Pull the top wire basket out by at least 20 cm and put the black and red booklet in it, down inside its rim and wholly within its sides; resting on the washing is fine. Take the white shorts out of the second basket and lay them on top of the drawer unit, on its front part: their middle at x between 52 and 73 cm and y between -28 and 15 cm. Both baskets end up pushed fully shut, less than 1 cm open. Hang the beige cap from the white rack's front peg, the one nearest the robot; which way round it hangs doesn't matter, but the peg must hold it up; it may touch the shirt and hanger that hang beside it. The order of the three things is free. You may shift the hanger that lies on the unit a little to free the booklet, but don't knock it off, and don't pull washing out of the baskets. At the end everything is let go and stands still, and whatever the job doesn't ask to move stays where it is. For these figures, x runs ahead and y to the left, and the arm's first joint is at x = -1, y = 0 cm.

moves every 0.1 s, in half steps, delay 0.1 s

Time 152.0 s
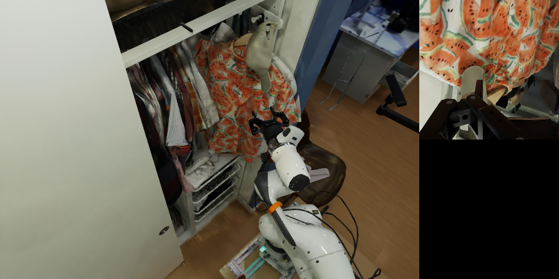C554 R554696434478512597404513477070e603733274

hold
hold
hold
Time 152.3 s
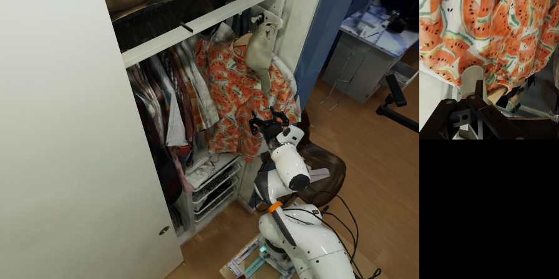C554 R554695434478512597404513477070e603733274

done
